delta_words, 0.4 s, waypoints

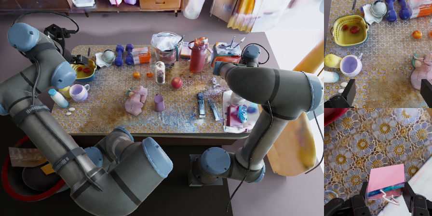R 489 969 741, 9 99 14, 82 0 -57, 51. L -385 601 557, -1 87 49, 100 2 -1, 88. Camera 1019, 0 87 49, 100 0 0

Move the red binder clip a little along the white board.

R left 13 down 7 near 3 tipaway 1 ccw 21 tipright 1 close 40
